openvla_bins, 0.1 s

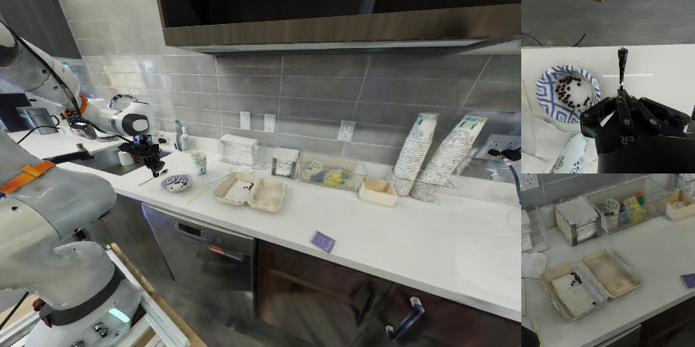R -540 6 861, -8 90 43, -92 -23 31, 7. Camera 492, 3 -87 -49

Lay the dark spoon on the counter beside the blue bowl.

129 130 132 134 127 131 0
